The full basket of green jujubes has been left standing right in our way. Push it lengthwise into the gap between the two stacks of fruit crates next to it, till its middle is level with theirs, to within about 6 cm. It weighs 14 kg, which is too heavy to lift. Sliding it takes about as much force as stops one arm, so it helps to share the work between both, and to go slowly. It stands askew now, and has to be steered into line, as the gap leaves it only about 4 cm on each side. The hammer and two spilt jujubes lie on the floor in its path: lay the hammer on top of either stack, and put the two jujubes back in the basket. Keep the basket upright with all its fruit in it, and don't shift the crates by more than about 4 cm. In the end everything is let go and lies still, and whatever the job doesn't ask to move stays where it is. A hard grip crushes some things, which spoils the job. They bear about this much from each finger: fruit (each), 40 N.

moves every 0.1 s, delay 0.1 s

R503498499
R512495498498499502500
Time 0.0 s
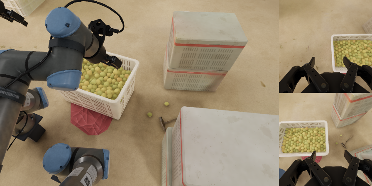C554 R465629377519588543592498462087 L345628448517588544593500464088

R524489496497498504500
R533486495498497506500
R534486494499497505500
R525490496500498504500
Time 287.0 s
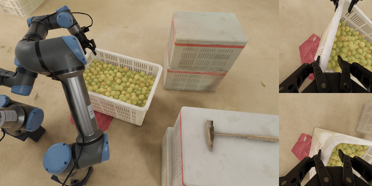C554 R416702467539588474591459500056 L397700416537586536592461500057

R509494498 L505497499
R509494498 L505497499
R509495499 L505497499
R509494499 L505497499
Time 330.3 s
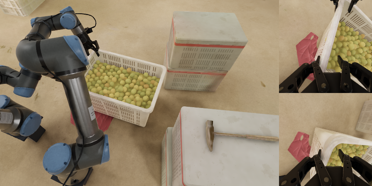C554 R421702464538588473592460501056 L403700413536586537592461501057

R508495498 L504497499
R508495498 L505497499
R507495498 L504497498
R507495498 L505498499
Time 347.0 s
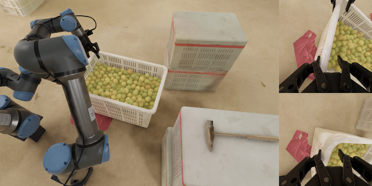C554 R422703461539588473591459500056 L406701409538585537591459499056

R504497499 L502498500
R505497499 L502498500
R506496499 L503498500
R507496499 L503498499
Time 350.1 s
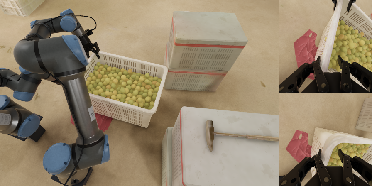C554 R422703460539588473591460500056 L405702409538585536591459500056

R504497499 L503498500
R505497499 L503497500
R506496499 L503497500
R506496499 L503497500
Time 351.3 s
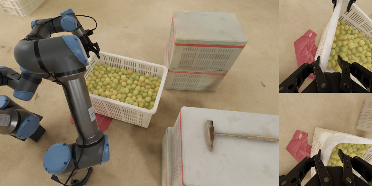C554 R423702460538588474592460500056 L406701408537586536592461501057

R509492498 L505494499
R509492498 L505494499
R508494498 L505496499
R508494498 L504496500
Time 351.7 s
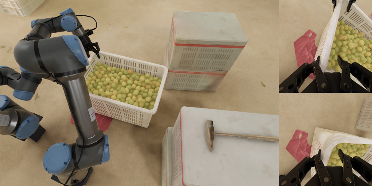C554 R423702460538588473592460500056 L407700408537586536592460501057

R508495498 L504497500
R508494498 L504497499
R508494498 L505497499
R508494497 L505496499
R508495497 L505496499
R508494497 L505497498
R509495497 L505497498
R509495497 L505497499
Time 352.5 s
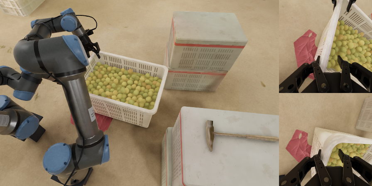C554 R423702460538589474592460500056 L407700408536586536592461501057

R509495497 L505497499
R509495497 L505497498
R509494497 L506497498
R508494497 L505496498
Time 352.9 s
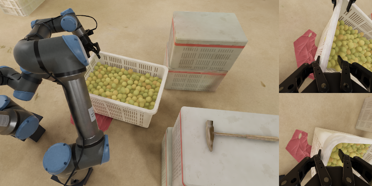C554 R424702460538589474592460500057 L407700408537586536592460501057

R508495497 L505497499
R508495497 L505497499
R508494498 L505497499
R508494498 L505496499
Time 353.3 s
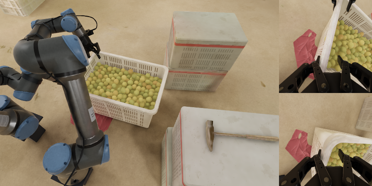C554 R424702459538589474592460500056 L407700407537586536592461501057

R508494497 L505496499
R508494497 L505496499
R509494497 L505496498
R508494497 L505496499
R509494497 L505497499
R509495498 L505497499
R509494497 L505497499
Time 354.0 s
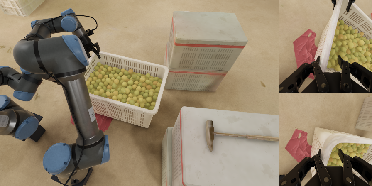C554 R424702459538589474592460500056 L408700407537586536592461501057

R509494497 L506497498
R508495497 L505497498
R500500500 L500500500500500500500
R500500500500500500500 L500500500500500500500
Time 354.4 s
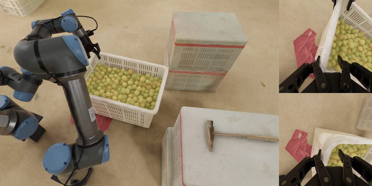C554 R424703459538588473592460500056 L407701406536586536592461501056

R498496504
R498495503 L500502499
R498498503
hold
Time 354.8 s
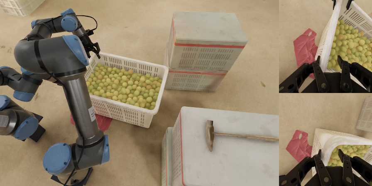C554 R423702460538589473592460500056 L407701406536586536592461501056

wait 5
R500500499
R500500498 L500500500501500499500
R500499497500500499500
R500498498 L499500499501500498500
R500497499
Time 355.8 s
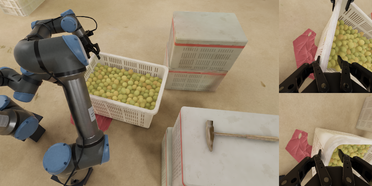C554 R423703459539588473592460500056 L408701406537585536592460501056

R501497498
R501497497
R500497498
R501497499 L501500500
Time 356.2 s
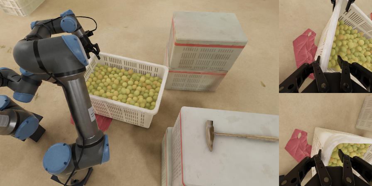C554 R423703458539588473591459500056 L407701406538585537591459501056

R501497500 L501500500
R502497501 L502499499
R502497501 L502498500
R503497501 L502498500
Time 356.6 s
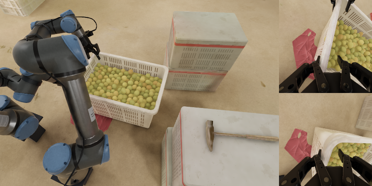C554 R423703458539588473591459500056 L408701406538585537591459500056

R503496501 L503497500
R503496501 L503497500
R503496501 L503497500
R503496501 L503497500
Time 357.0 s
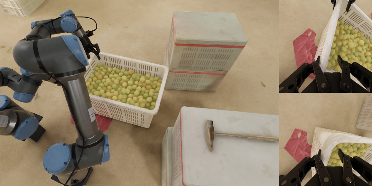C554 R424703458539588473591460500056 L408701406537585537592460501057

R503496501 L503497500
R503496501 L503497500
R503496501 L503497500
R503496501 L503497500
R503496501 L503497500
R503496501 L503497500
R503496501 L503497500
R503496501 L503497500
R503496501 L503497500
R503496501 L503497500
R503496500 L503498500
R504496500 L503498500
R505496500 L503498500
R506495500 L503498500
R506495500 L503497500
R506494500 L503496500
R506494500 L504496500
R507493500 L504495500
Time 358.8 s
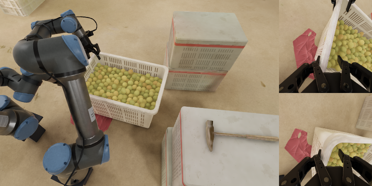C554 R424703458539588473592460500056 L408701406537585537592460501057

R507493500 L504495500
R508492499 L505495500
R508492499 L505495500
R508492500 L505494500
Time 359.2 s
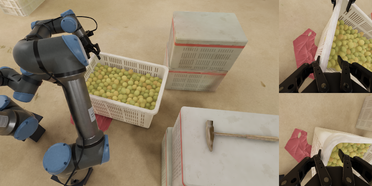C554 R424703458539588473592460500056 L408701406537586537592460501057

R508492499 L505494500
R508492499 L505494500
R507493499 L505495500
R507493499 L504496499
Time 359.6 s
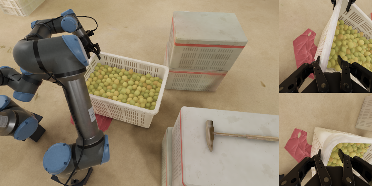C554 R424702458538588473592460500056 L408700406537586536592460501057

R507494499 L504496499
R507494499 L504496499
R507494499 L504497499
R507494499 L504497499
R507494499 L505497499
R507494499 L505497499
R507494498 L505497499
R507494498 L505497499
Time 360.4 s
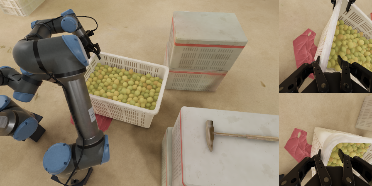C554 R424702458538588473592460500056 L408700406537585537592460501057

R508494498 L505496498
R508493498 L505496499
R508493498 L505496499
R508494499 L505496499
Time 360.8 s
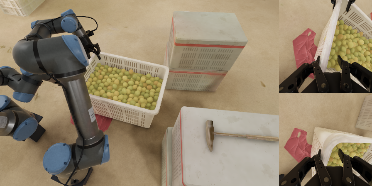C554 R424702457538588473592460500056 L409700405537586537592460501057

R507494499 L505497499
R507494499 L505497499
R507494499 L505497499
R507494498 L505497499
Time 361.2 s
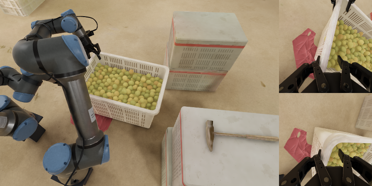C554 R425702457539588473592460500056 L409700405537585537592460501057

R507494498 L505497498
R507494498 L505497499
R500500500 L500500500500500500500
R500500500500500500500 L500500500
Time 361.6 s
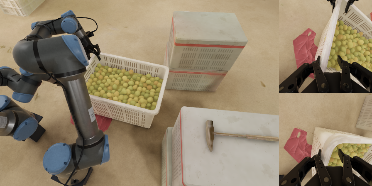C554 R424703457539588473592460500056 L408700405537586537592460501057

R497501506 L497500501
R498495505
R498497505
hold
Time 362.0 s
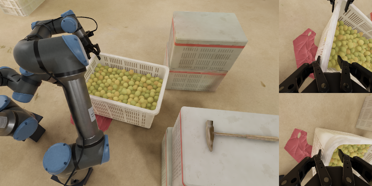C554 R424703458539588473591460500056 L408700405537585537592460501056

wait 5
R501499499 L500502500
R501498497501500499500 L501503500500501499500
R502497496 L502504500
R502495496 L502504500
R502496497 L502502500
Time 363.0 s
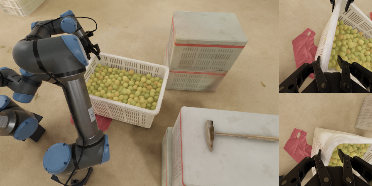C554 R424703457540588473591459500056 L408701405538585536591459500056

R503497498 L502500500
R504498499 L503498500
R505497500 L503498500
R505497499 L503498500
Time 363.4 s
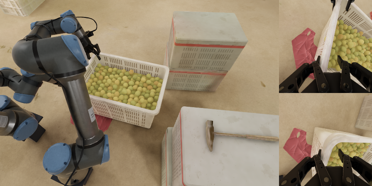C554 R424702457540588473591459500056 L409701405538585536591459500056

R506497499 L502498500
R506496499 L503497500
R507496499 L503497500
R507495499 L503496500
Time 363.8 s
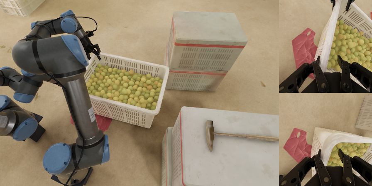C554 R424702457539588473591459500056 L409701405537585536592460501057

R507495499 L504496500
R508494499 L504495499
R508493499 L504495499
R508493499 L504495499
